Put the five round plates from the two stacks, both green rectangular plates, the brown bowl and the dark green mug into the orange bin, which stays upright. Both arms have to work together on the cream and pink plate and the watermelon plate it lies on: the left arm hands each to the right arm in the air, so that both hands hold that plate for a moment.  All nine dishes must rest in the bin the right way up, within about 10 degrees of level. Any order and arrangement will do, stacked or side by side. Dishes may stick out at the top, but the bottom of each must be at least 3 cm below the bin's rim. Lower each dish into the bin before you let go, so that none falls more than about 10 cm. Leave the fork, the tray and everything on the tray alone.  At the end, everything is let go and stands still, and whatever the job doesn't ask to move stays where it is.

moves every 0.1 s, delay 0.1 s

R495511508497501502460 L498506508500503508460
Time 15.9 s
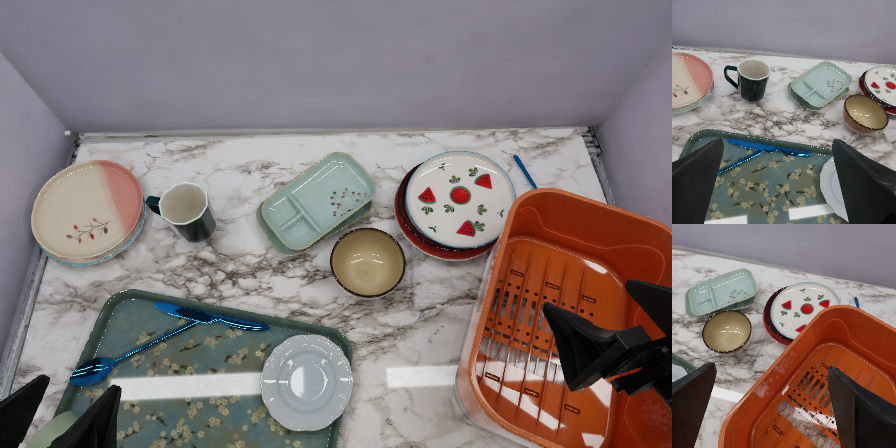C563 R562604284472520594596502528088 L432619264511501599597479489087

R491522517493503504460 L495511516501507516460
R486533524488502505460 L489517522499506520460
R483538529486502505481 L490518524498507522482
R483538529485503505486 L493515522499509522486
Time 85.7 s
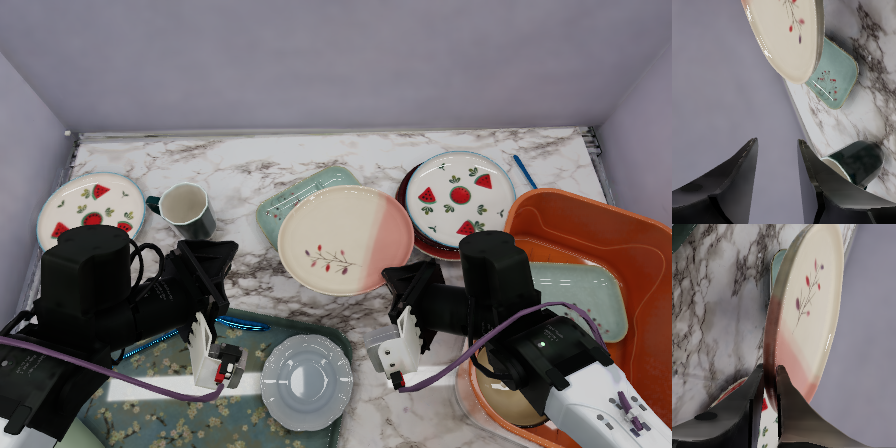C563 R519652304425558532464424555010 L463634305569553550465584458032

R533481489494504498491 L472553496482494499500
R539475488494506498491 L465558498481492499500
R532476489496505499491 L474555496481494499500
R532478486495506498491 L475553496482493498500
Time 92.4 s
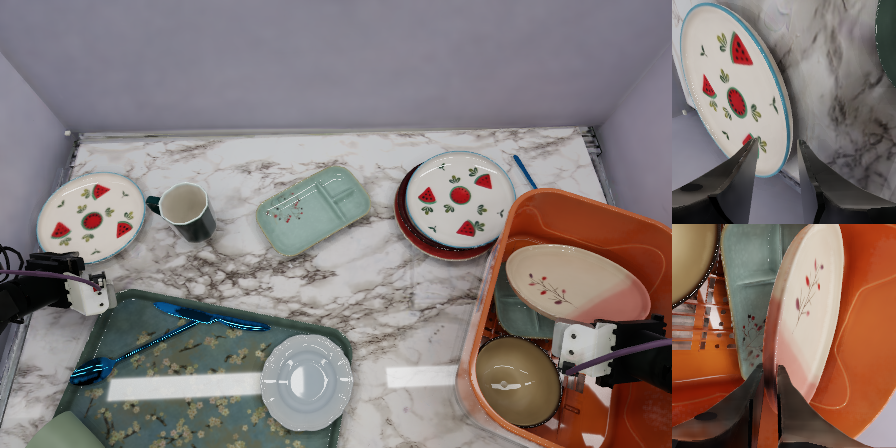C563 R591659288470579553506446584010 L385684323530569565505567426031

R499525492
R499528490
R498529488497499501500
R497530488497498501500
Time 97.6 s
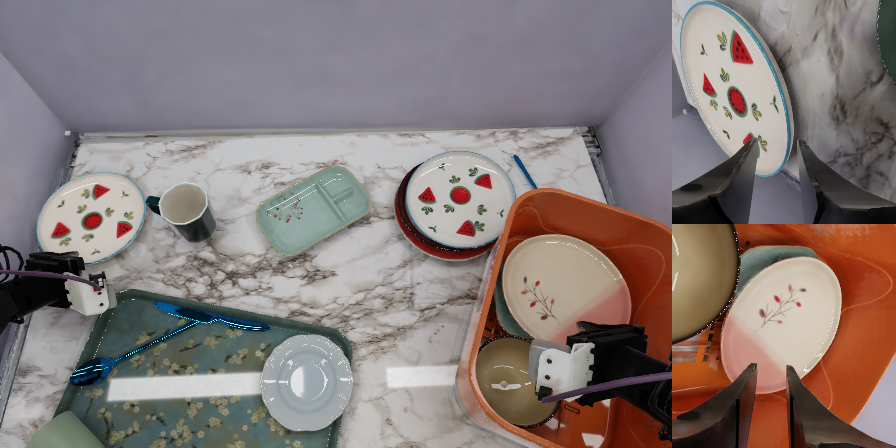C563 R579652288468577555497441581023 L384684323530569566504568426031

R464481525496500497509
R469486523497501497509
R473490521497501497507
R483496515498502497500
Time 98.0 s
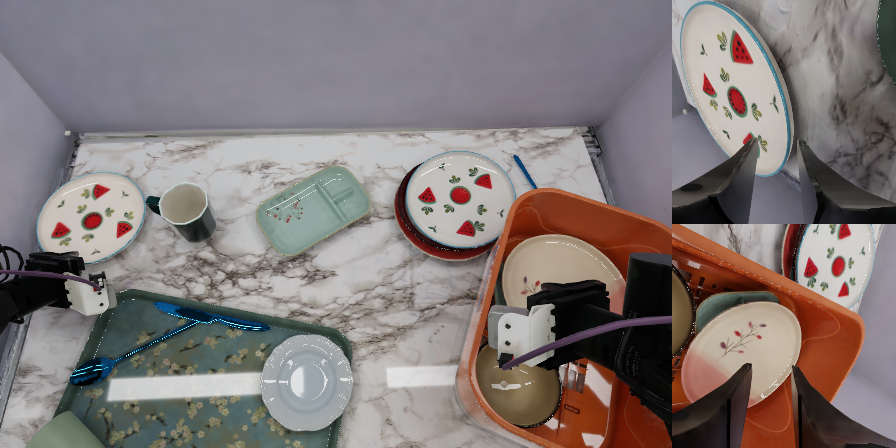C563 R566644296465578552490442581031 L384684323530569566504568426031

R480497516499501497500
R477499517500500497500
R468495524501498497500
R464498527502497497500
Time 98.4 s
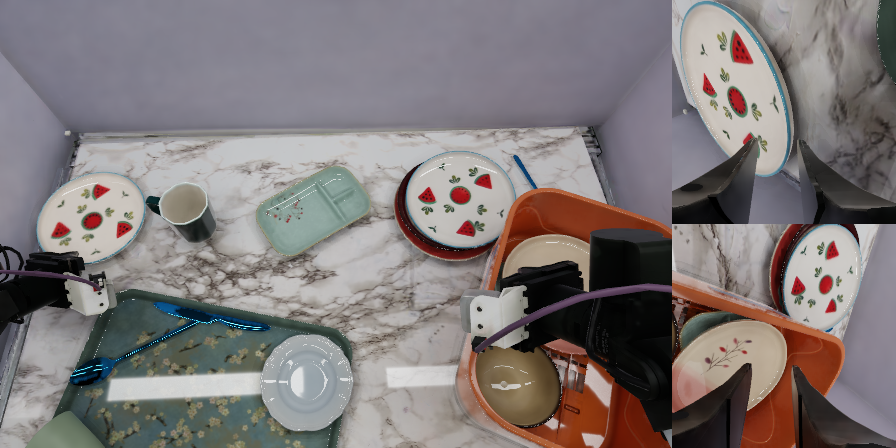C563 R557642301464579550485443581031 L384684323530569566504568426031

R463500528503498498500
R463502528504498498500
R475500523504500499500
R474501524505500499500
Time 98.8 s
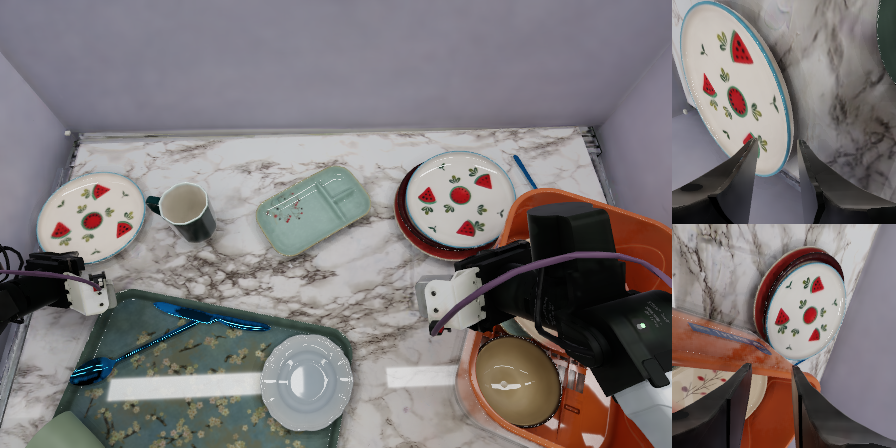C563 R545643307462580546478443579031 L384684323530569566504568426031

R472503525506499499500
R463505528507497499500
R458510530506496499500
R458512530506497500500
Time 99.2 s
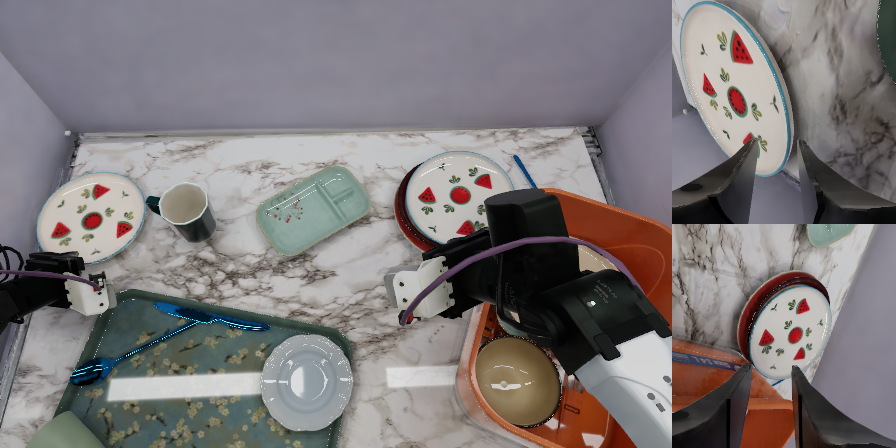C563 R536646312460579545473442577031 L384684323530569566504568426031

R459511530507497500500
R460513528507497500500
R460515528507497501500
R461515527508497501500
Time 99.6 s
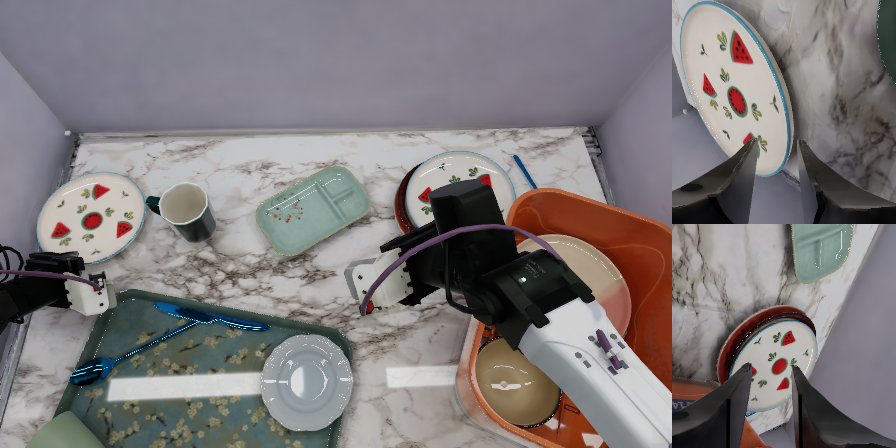C563 R524652318457579544467441574031 L384684323530569566504568426031

R461518527508497501500
R461519527508497501500
R461519527508497501500
R463521527507497501500
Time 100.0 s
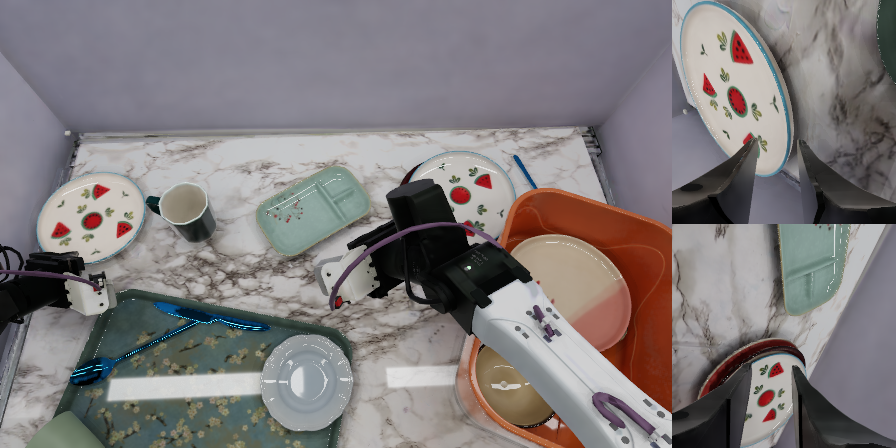C563 R513660323454578542463440571031 L384684323530569566504568426031

R465523527507497501500
R466523526507497501500
R469525524507497501500
R472525521506497500500
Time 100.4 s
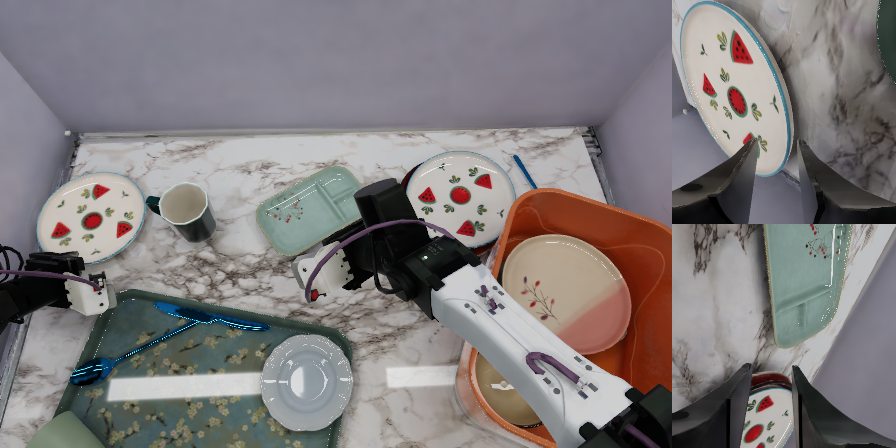C563 R505669329452578542461439569031 L384684323530569566504568426031

R477519518506497501500
R480515516505498501500
R483512514505499501500
R485508512505499501500
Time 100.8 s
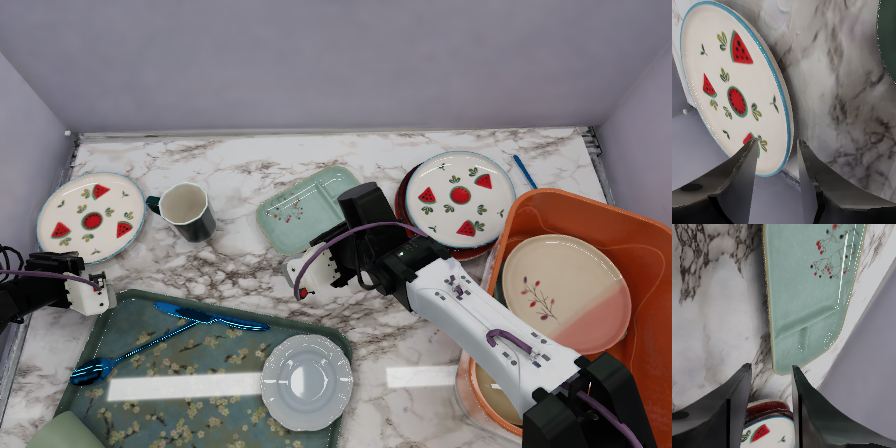C563 R501676333452578541459439568031 L384684323530569566504568426031

R486509510504499501500
R487509508504499501500
R488508509504499501500
R488506507504499501500
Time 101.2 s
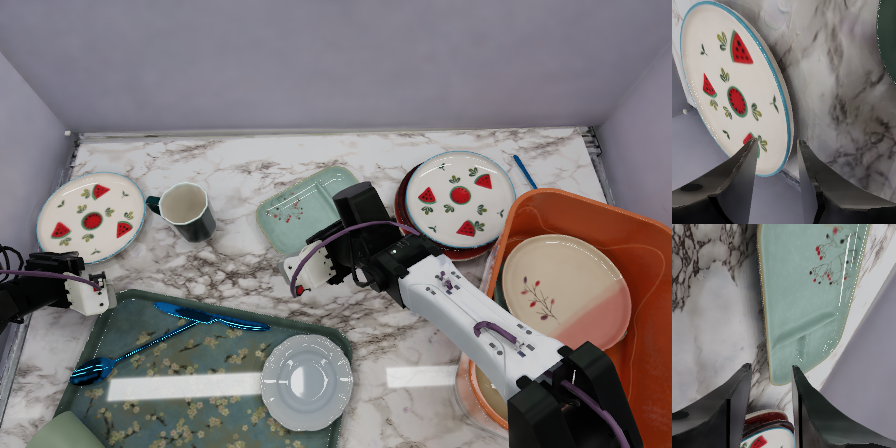C563 R499679334452577541459439567031 L384684323530569566504568426031

R489506507503500501500
R489506506503500501500
R489507506503500501500
R489508506503500500500
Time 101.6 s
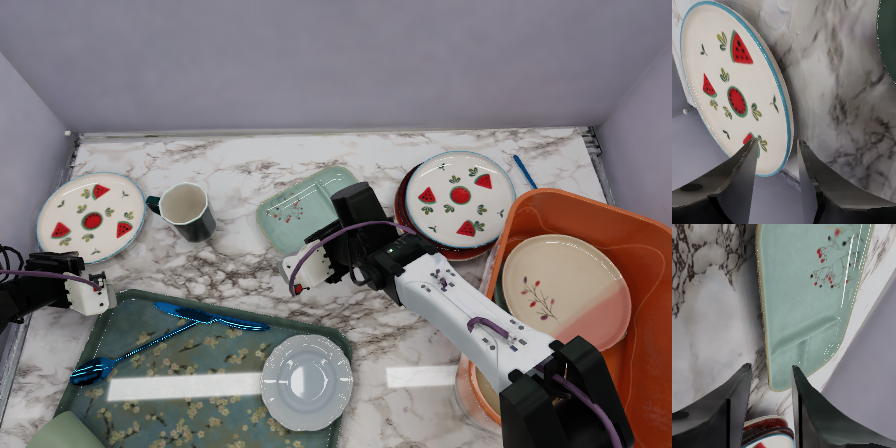C563 R499680336452577541459438567031 L384684323530569566504568426031

R490506505503500500500
R490504504503500501500
R491502503503500501500
R492501503503500501500
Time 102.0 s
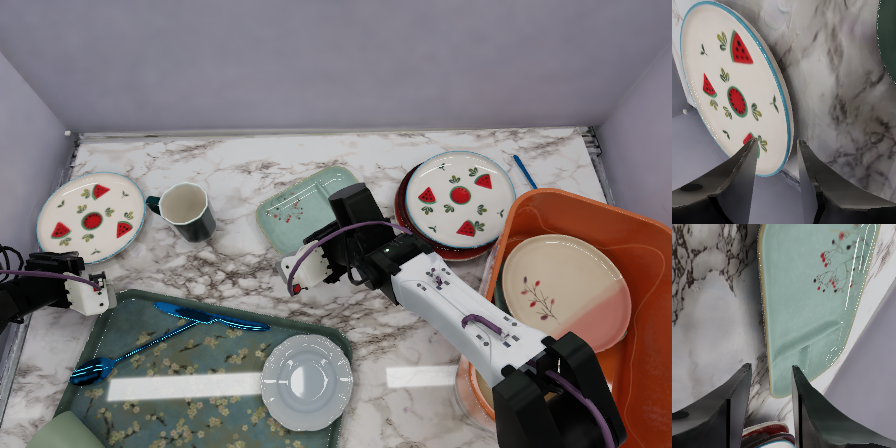C563 R498682336452577541458439567031 L384684323530569566504568426031

R492501503503500500500
R492501503503500500500
R493501503
R496501503
R500500503
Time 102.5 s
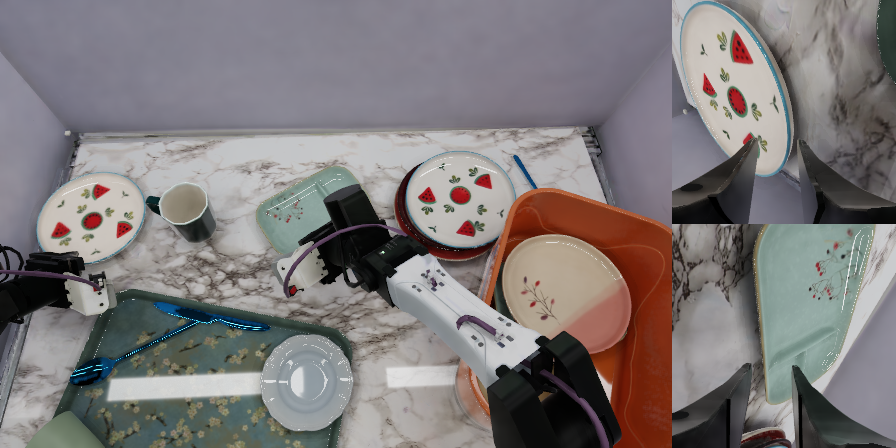C563 R495682336451577541458437566031 L384684323530569566504568426031

R502499503
R503499502
R502499501
hold
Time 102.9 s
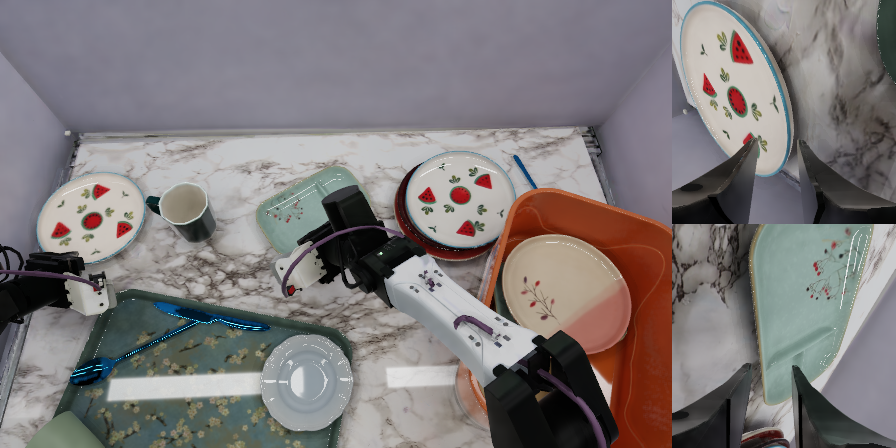C563 R496682337452576543458437565031 L384684323530569566504568426031

hold
R500502500500499501500
R499505499
R498507500
R498510500
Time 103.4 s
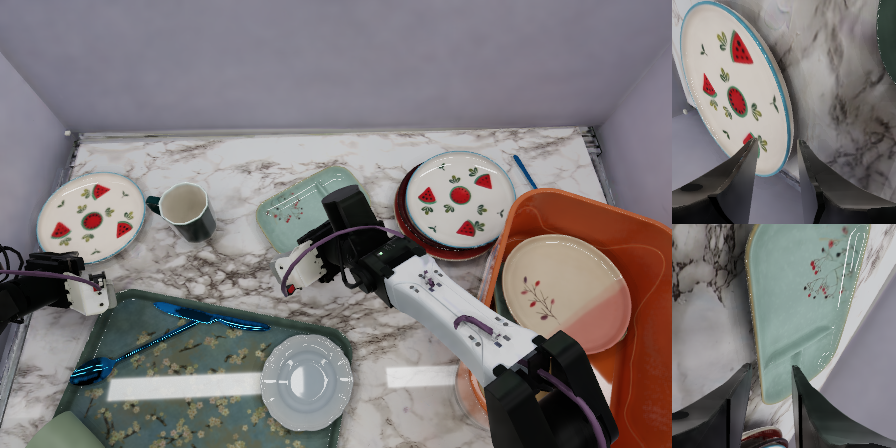C563 R495681337451575544459436564031 L384684323530569566504568426031

R498512500
R498513500
R498511501
R497508503
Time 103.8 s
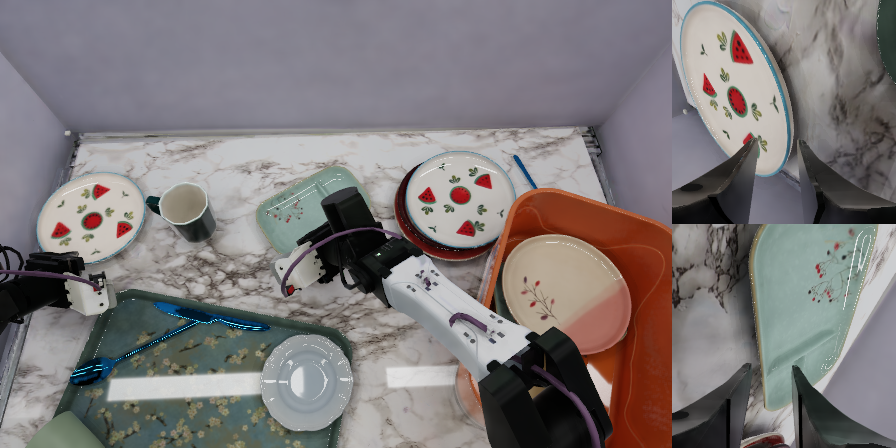C563 R495685338452576543458437565031 L384684323530569566504568426031

R496506504
R495505505
R495506504
R495506505
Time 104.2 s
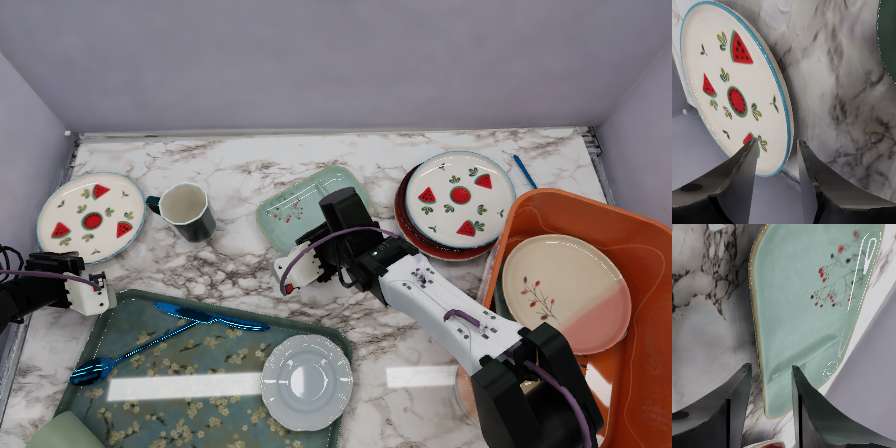C563 R494686339452576544458436565031 L384684323530569566504568426031

R495506505
R495505505
R496504503
R498504500
